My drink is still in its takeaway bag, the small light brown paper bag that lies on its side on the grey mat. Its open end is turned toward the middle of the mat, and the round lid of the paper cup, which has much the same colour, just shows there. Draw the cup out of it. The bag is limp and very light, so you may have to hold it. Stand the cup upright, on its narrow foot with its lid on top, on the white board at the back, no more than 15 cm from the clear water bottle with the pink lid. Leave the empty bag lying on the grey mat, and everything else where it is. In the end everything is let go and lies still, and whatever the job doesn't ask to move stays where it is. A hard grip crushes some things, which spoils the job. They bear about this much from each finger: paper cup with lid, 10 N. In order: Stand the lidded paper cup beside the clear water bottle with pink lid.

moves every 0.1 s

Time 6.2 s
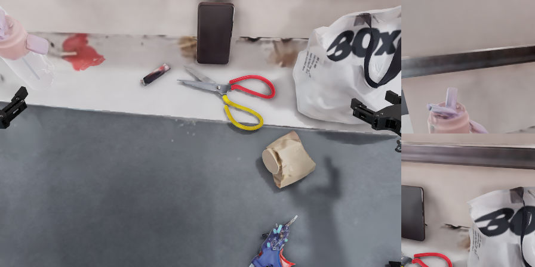C567 R579629321479557579597503524064e578617223 L418624325526524593596506472065e420617202

R498501499499498498500 L506502499
R497502498499495497500 L513504499500501500500
R493503497498489493500 L527510497501503499500
R490505495496485491500 L537513496502503498500e512500487
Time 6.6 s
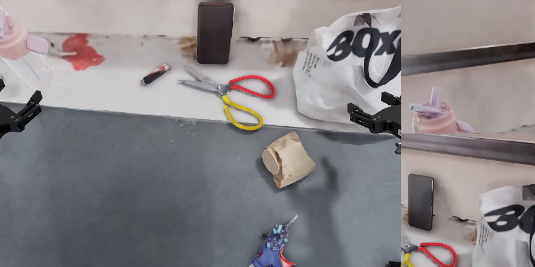C567 R577630320474561575594497535064e582615224 L426627325529523593595506469065e424618201

R487505494495482488500 L549517495501504497500e516500484
R487506494494480486500 L551519494501504498500
R486506494494478486500 L555519494502505497500
R487506494494478486500 L556519494502505496500e523500491
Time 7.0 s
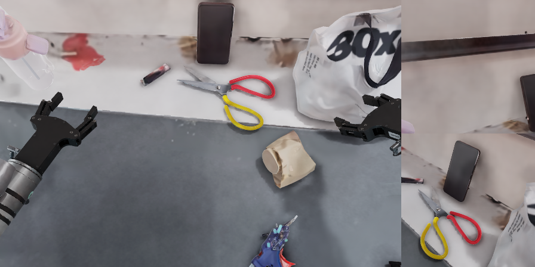C567 R571634317467573560577485562064e590609231 L449634322537520591592505461065e433619196

R486506493494478486500 L555519495501504496500e513498491
R486506493495478486500 L554520495501504497500
R487506495495478486500 L554520495501504497500
R487506496494479486500 L554519495501504496500e498500501
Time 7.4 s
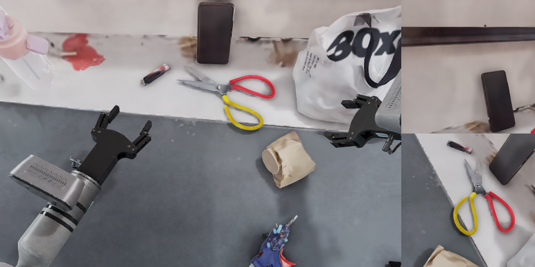C567 R565637314466585541550479584064e593601240 L473642319544516588589503455065e437619194

R488506498494479485500 L554519495501504497500
R490508500495478485500 L554520495501504497500
R491509503495478486500 L554518493499506497500
R491509504494479486500 L553519491496507496500
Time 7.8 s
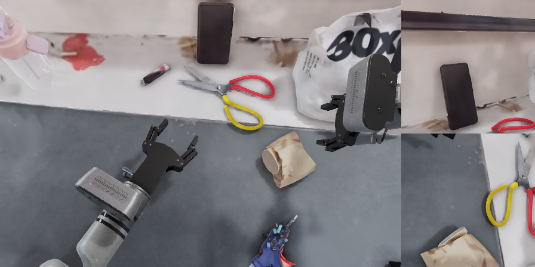C567 R561641314475594523515480597064e591593252 L495651315552515584585503447065e435620199

R490508504495479486500 L548519485495511502500
R490508505495479486500 L543520480491513504500
R491509504494479486500 L536522476490515510500
R489508504495479486500 L533522473489517511500
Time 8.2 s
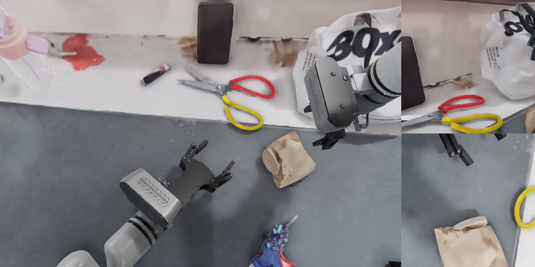C567 R558645315487599510485488598064e585585262 L512659307563528572575500434065e427620208

R489507504495481488500 L527520476491516511500
R490507504496483489500 L523517480492515510500
R493505503498489492500 L517511486494510507500
R494503502498493496500 L510506493497507505500
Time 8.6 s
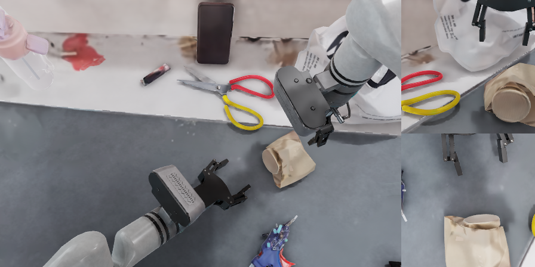C567 R554648317502600502461499592064e575580269 L522667297571546553560500420065e417615231

R498501501499496498500 L505503496498503502500
hold
hold
hold
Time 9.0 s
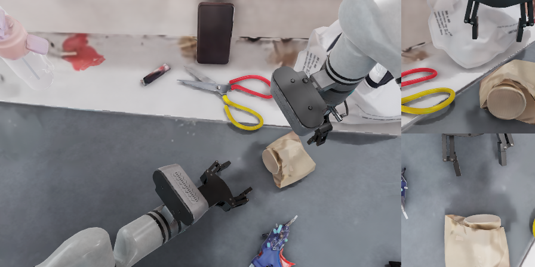C567 R554648317503600501459500591064e573580270 L522667296571547552559500419065e417614234

hold
L504500502502502502500
L508500504504503504500
L516501508509505507500
L523502510512507510500
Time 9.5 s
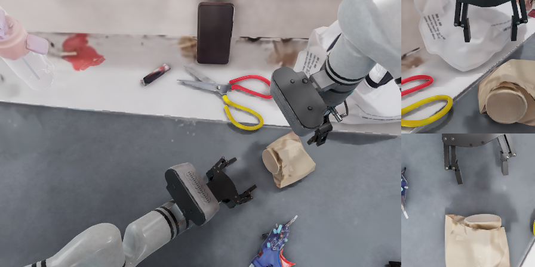C567 R554648317503600501458500591064e573580270 L526668299570548552554512417065e421614238

L526501511513508511500
L527500511513509511500
L520500508510507509500
L514499504507505505500
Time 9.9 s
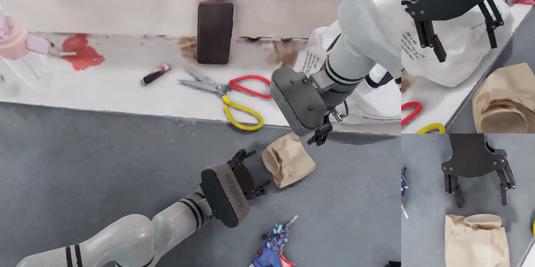C567 R554648317503600501458500591064e573580270 L535668302569549553542532415065e429613245

L507500502503502503500
L503500501e502497507
hold
hold
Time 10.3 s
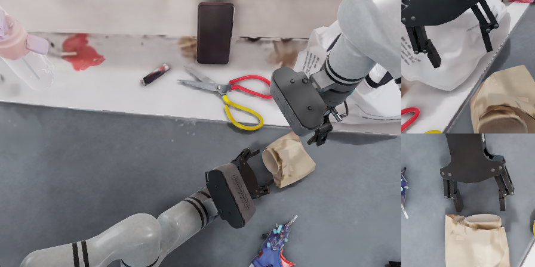C567 R554648317503600501458500591064e573580270 L536668303569549553541533415065e431613247

hold
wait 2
L503500502501501500500
L507501504500502500500
L507500503
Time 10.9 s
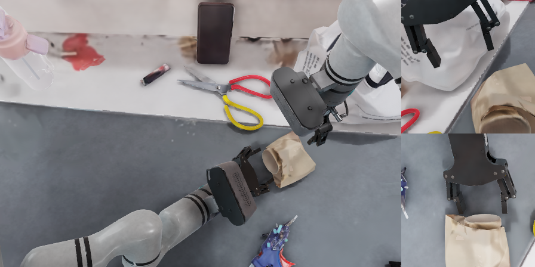C567 R554648317503600501458500591064e573580270 L537669304569550552540534415065e431612248

L507499502
L507500502
L508500503
L507499502
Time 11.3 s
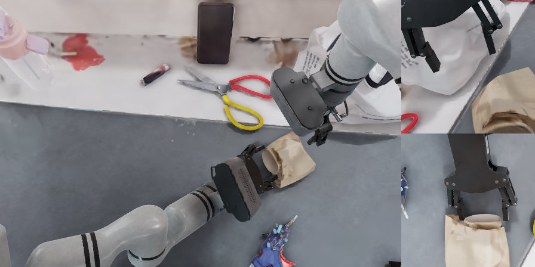C567 R554648317503600501458500591064e573580270 L539669305570550552539534415065e434612249

L506500501
L507500502
L506500501e505496508
L504499500500500499495e502496507
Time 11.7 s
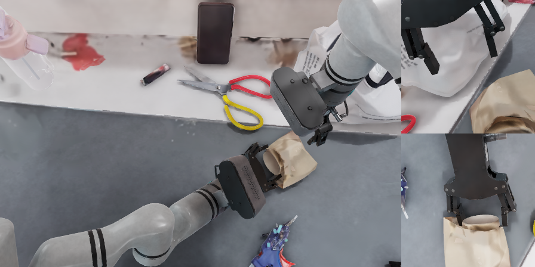C567 R554648317503600501458500591064e573580270 L542669306570549552540533415064e436611250

L501499500502501500495
L499500501501500500495
L500501500499500500495
L500501500499500500495
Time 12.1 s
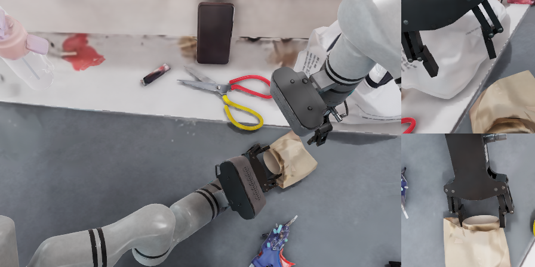C567 R554648317503600501458500591064e573580270 L542669306570549552540534415057e436611251

L500500500500500500495
L500500500500500500495
hold
hold
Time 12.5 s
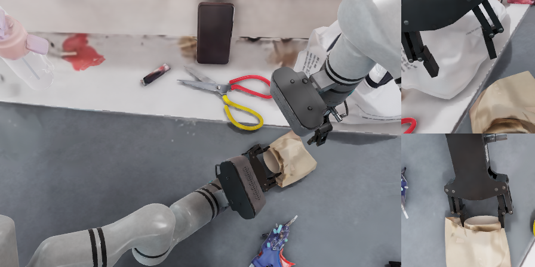C567 R554648317503600501458500591064e573580270 L542669306570549552539534415054e436610251

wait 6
L497499498
L495499497
L486499493
L479498489
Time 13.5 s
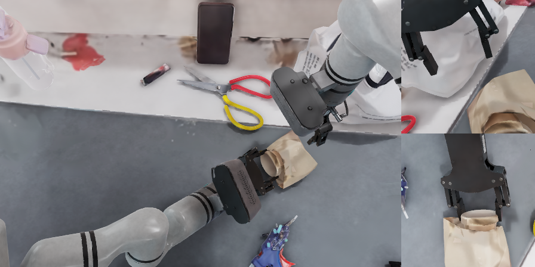C567 R554648317503600501458500591064e573580270 L539668303571549551539533414054e431610250

L469498485
L463498483
L458498482
L457497482
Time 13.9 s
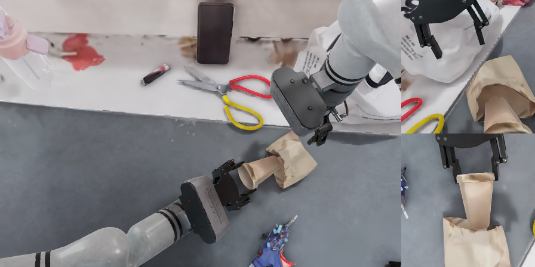C567 R554648317503600501458500591064e573580270 L525666296571549551539533414054e417609246

L458493488501502506500
L460490493502506510500e466466519
L463481506503510514500
L463477514504513518500
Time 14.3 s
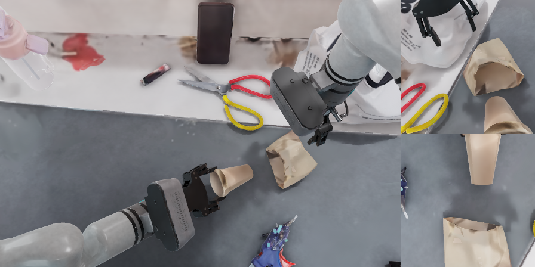C567 R554648317503600501458500591064e573580270 L510661293568558544524539411054e406593254

L468474519505513519500
L473477518505512517500
L483481514504509512500e503451518
L489487510503506508500
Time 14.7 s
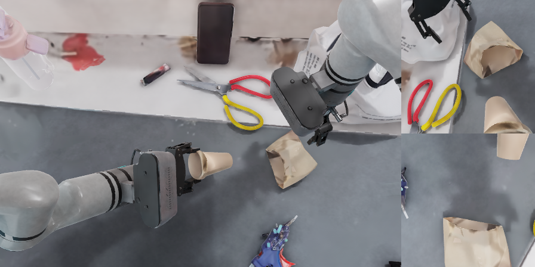C567 R554648317503600501458500591064e573580270 L500653299560570539502548412054e406568267

L496495502500502503500
L499497502
hold
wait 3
L496498502500502502500
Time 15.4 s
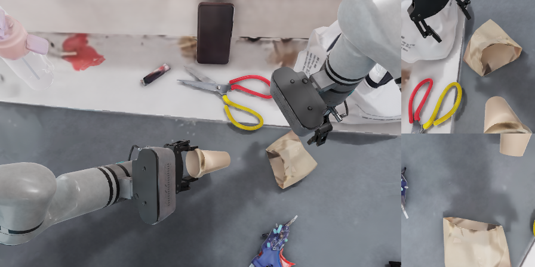C567 R554648317503600501458500591064e573580270 L499653300560571538500548412054e406565268

L492496506501504504500
L480492517503508510500
L472489522503511515500
L466481533505514518500
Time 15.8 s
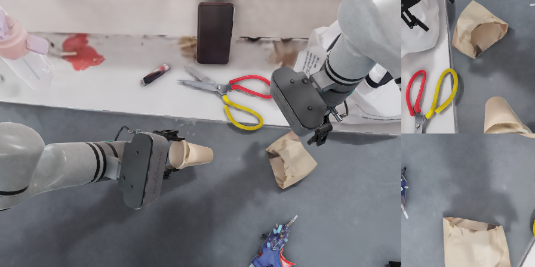C567 R554648317503600501458500591064e573580270 L491650306552579533478550416054e410549270

L463481533503514519500
L455482535503516522500e500478494
L449479540503520525500e497488495
L448479538502523528500e498498498
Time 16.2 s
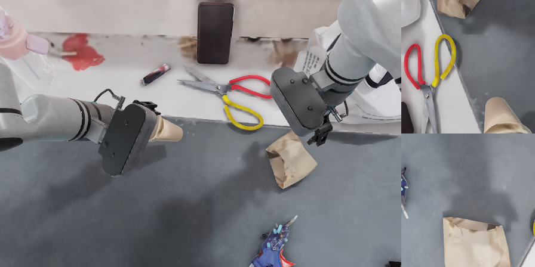C567 R554648317503600501458500591064e573580270 L476647319535588533452547426054e412543270

L448483533500525528500
L451490528499524527500
L457496526500519524500
L462501527502516521500e511519510
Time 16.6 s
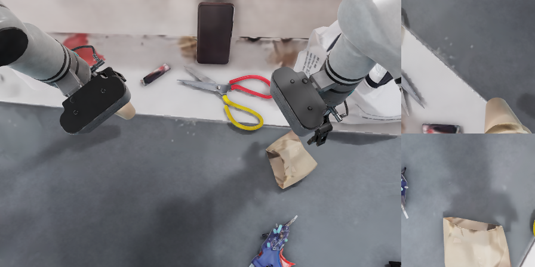C567 R554648317503600501458500591064e573580270 L457642333510595530418525449054e416544272

L461505528503516521500e509524509
L457515525502513519500
L461519525502512517500
L470521521502509512500
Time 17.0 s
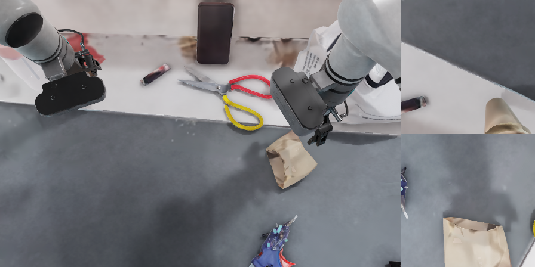C567 R554648317503600501458500591064e573580270 L441647345492593535406504467054e420553275

L479523515501506508500
L488520507500503504500e502524501
L495517502e499521500
L497513498
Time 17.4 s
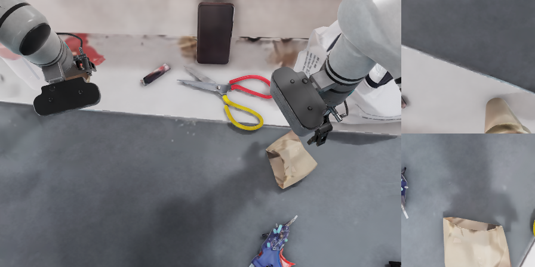C567 R554648317503600501458500591064e573580270 L437654349488593536404499471054e421560276

L498508498
L500503499
L499502499
hold
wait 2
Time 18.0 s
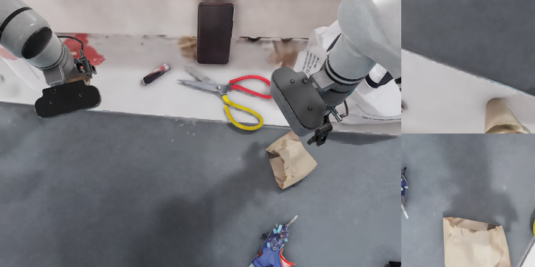C567 R554648317503600501458500591064e573580270 L437655349488593536404499471054e421561276

L499501500500500500511
L499501500500500500511
L500500500500500500508
hold
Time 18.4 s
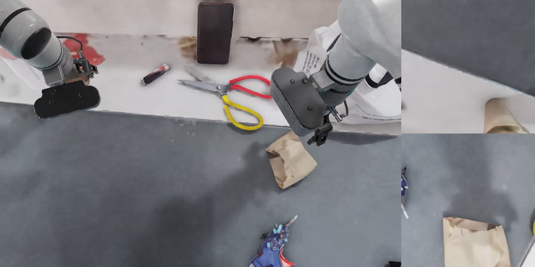C567 R554648317503600501458500591064e573580270 L436655348488593536404499471064e421561276

hold
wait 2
L501497499
L501494498
L503486493
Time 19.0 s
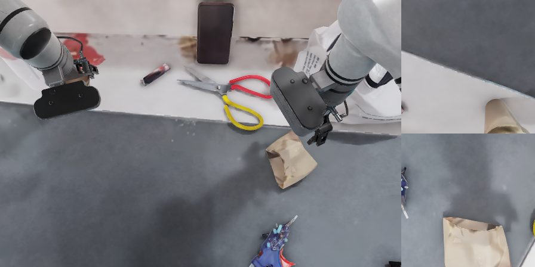C567 R554648317503600501458500591064e573580270 L437654347488593535404499471064e420559275

L505479489
L510471477
L514466467
L514468469
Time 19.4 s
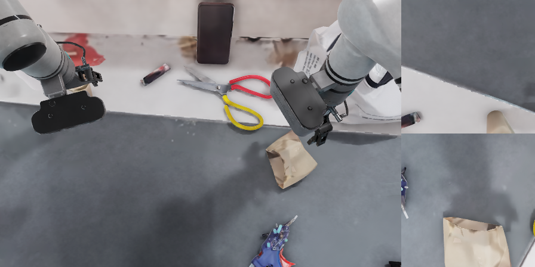C567 R554648317503600501458500591064e573580270 L443643336489593535404499471064e415550273

L511472475e491483493
L507482484e494492495
L502491491
L498496497
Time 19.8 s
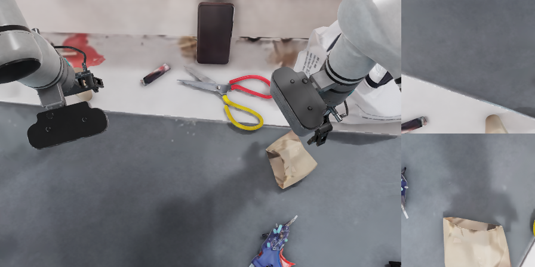C567 R554648317503600501458500591064e573580270 L445637329488593535404499471064e413546271

L500498500
hold
hold
hold
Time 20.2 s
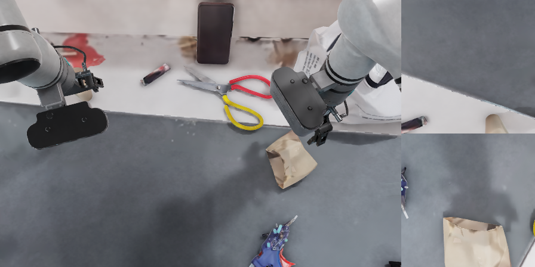C567 R554648317503600501458500591064e573580270 L445637329488593536404499471064e413545271

hold
hold
hold
hold
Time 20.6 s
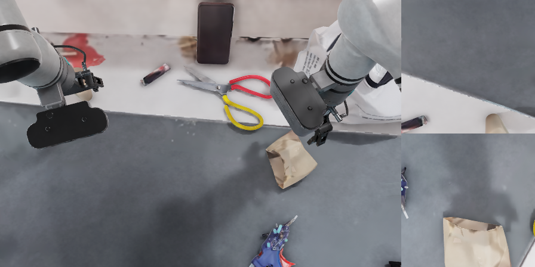C567 R554648317503600501458500591064e573580270 L445637330488593536404499471064e413545271

hold
hold
hold
hold
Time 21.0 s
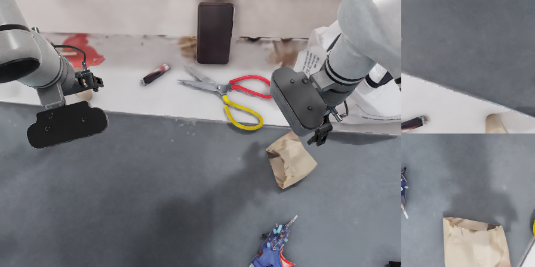C567 R554648317503600501458500591064e573580270 L445637330488593536404499471064e413545271

done
